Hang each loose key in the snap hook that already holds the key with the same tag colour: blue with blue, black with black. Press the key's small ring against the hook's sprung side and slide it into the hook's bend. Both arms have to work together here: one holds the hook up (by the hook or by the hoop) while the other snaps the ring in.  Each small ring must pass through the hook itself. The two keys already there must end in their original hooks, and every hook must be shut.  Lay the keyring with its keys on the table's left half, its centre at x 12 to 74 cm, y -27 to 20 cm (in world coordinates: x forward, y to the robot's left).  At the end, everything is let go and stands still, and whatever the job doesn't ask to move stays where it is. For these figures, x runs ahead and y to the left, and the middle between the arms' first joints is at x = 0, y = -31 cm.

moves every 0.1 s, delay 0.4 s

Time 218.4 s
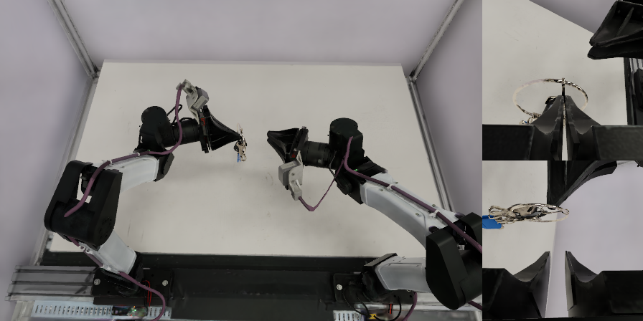C560 R515682369406520527490407535012 L498687376597501524523464410002

R507503491497496499500
R506503492496496499500
R503505493496496500500
R501506494496496500500
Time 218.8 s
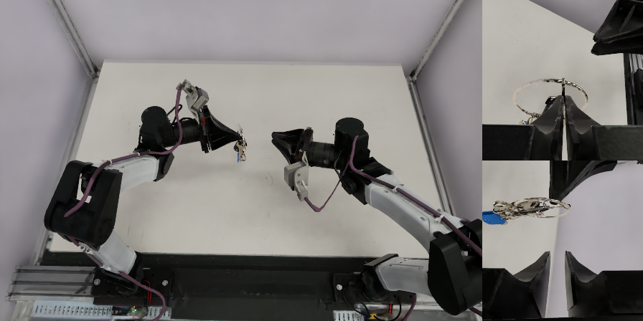C560 R518682368406521526489407536012 L498687376597501524523464410002

R499506495497497500500
R499506495497497500500
R499506495497497500500
R499504495497497500500
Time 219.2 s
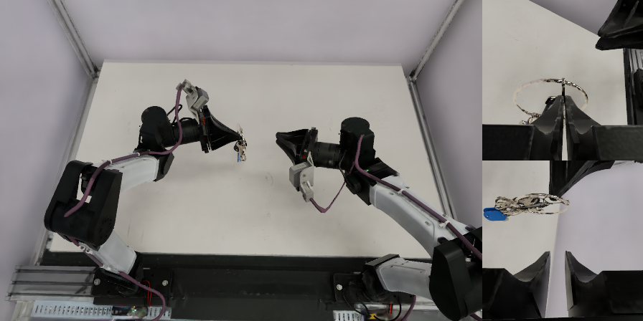C560 R520681367406521526489407536012 L498687376597501524523464410002

R499504496497497500500
R499504497498498499500
R499503499
hold
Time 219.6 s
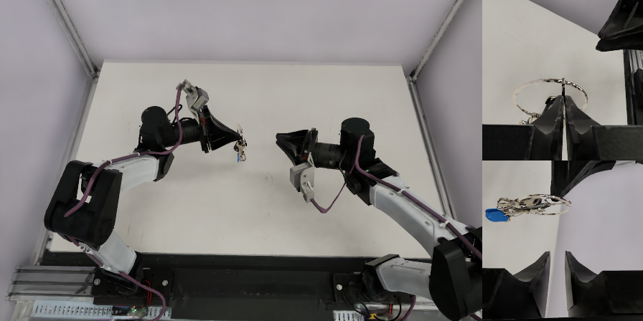C560 R520682367406521525489407536012 L498687376597501524523464410002

hold
hold
R499499502
R499499502
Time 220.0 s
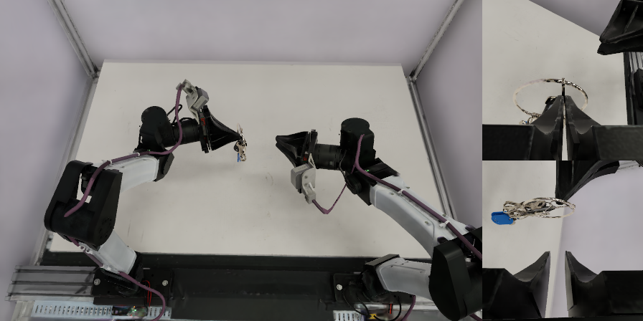C560 R520682366405522523488408538012 L498687376597501524523464410002

R499498502
R499498502
R500497501
R500497501
R500497501
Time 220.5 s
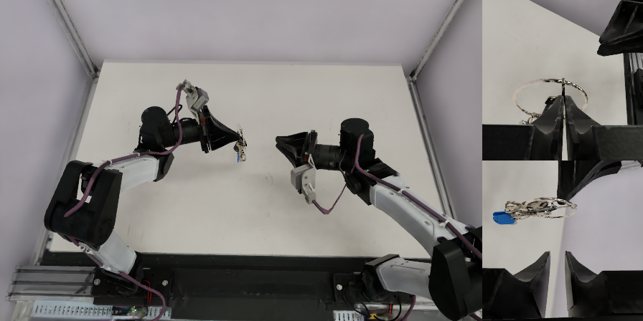C560 R520683366405523522487408538012 L498687376597501524523464410002

R500498501
hold
hold
hold
hold
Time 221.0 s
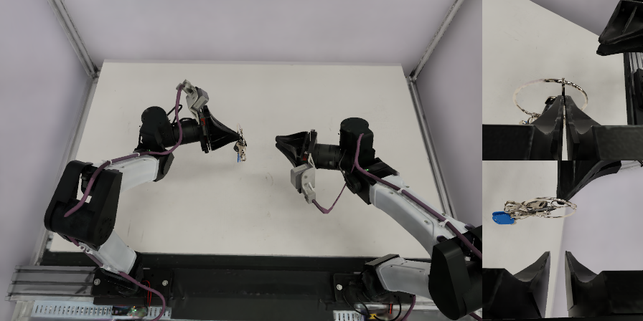C560 R520683366405522523487408538012 L498687376597501524523464410002

L498501500501503506499
L497503500503505513499
L496504500505507519499
L495501502507509522499
L494504500506510524499
L493512496504511526499
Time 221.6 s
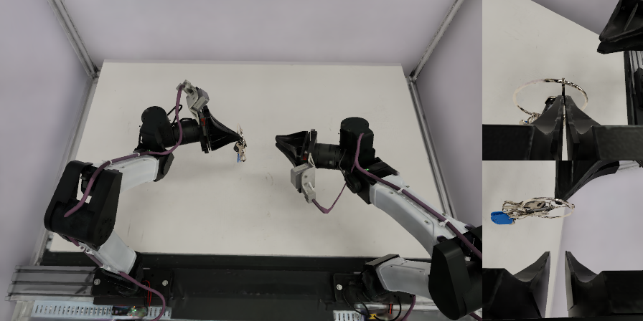C560 R520683366405522523487408538012 L497688375597503523523464410002

L492517492502511527499
L491520491501511527499
L491522491500510528499
L490525492499510528499
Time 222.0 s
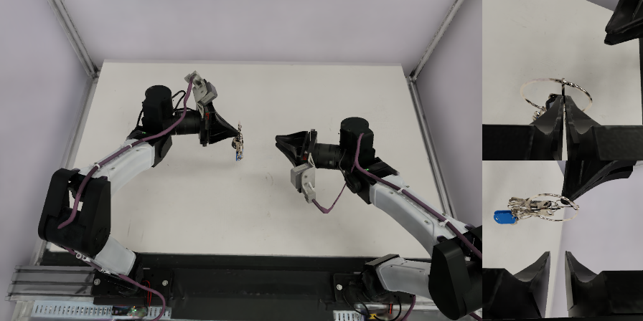C560 R520683366405522523487408538012 L496685378596519519523477405002

L489526491499510529499
L488522490500510528499
L485521490500510528499
L483521490500509527499
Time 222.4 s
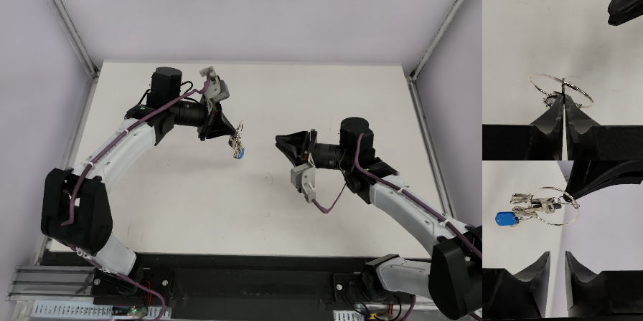C560 R520683366405522523487408538012 L495685378592536514519488403002

L478525492498507527499
L473528492496506527499
L469532493495504526499
L466533494495503526499
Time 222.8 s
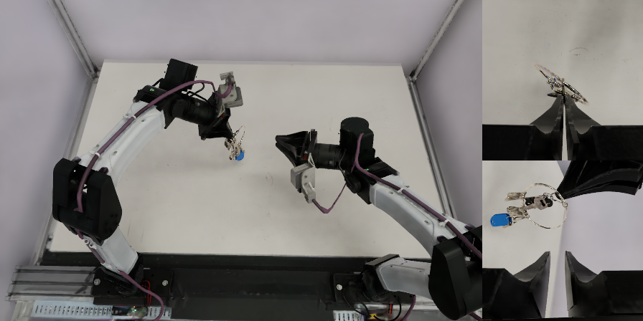C560 R520683366405522523487408538012 L493689378580560509513497401002

L466534493494503525499
L467533494494502524499
L467534495494502523499
L465534495495502522499
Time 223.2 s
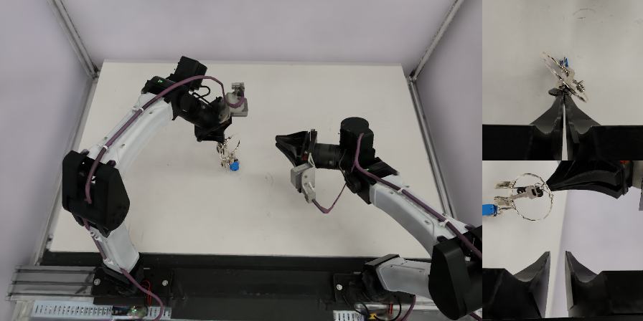C560 R520683366405522523487408538012 L487696378564577506509501400002

L461534494494502521499
L456538492493502521499
L465532490492502516499
L460529490492501513499
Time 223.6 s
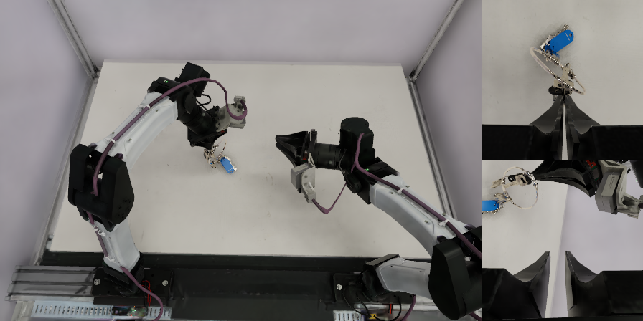C560 R520683366405522523487408538012 L478705378546588506509502400002

L457528491492500510499
L453527492492500508499
L453524493493501506499
L456519495495502503499
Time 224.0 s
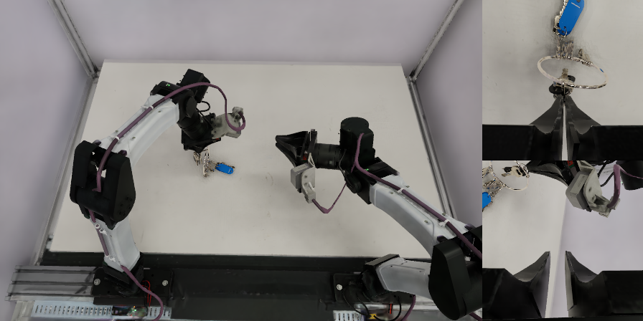C560 R520683366405522523487408538012 L472710379534594506507504400002

L459518495496503502499
L460516494496503501499
L461515494496503501499
L462515493496503501499
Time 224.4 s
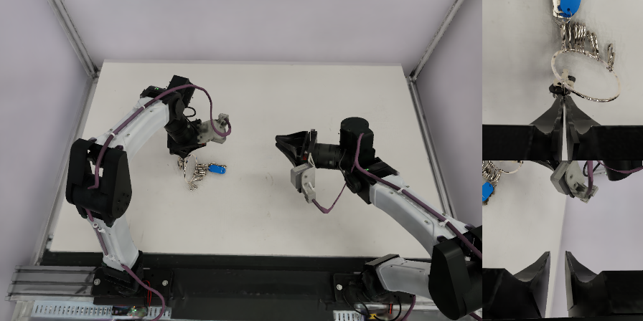C560 R520683366405522523487408538012 L458717378527596503509501400002

L462517492496503500499
L463518492495503500499
L463519492495503500499
L475515491495503499499
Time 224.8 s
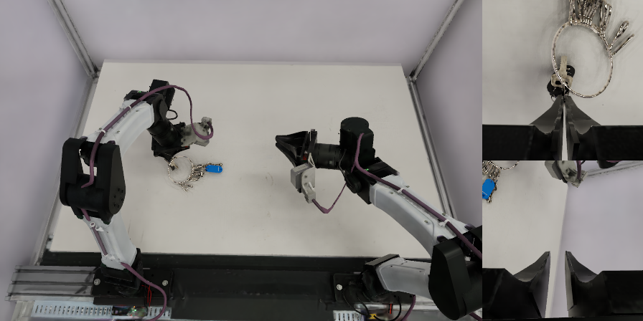C560 R520683366405522523487408538012 L448722379526597503509501400002

L478517490494503499499
L481517488493503499499
L480518488492502499499
L484516487492501499499
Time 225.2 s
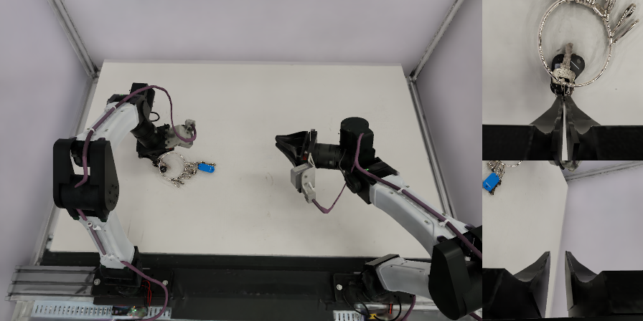C560 R520683366405522523487408538012 L437725381525597505509503400002

L486516486492501499499
L489514486492502499499
L488514485491501498499
L488514485491501498499
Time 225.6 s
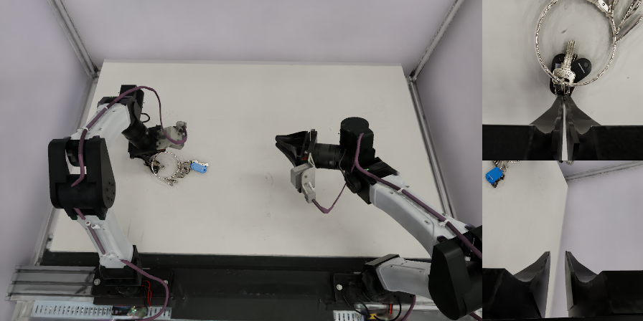C560 R520682366405522523487408538012 L430727382525597506508505400002

L488514485491501498499
L490513486492501498499
L491512486492501498499
L494512486492501498499
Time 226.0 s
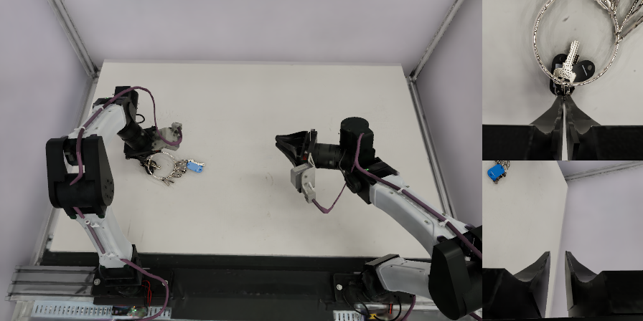C560 R520682366405522523488408538012 L427728382525597506507505400002

L496511485491500498499
L498511485491500498499
L498511485491500498499
L498510485491500498499
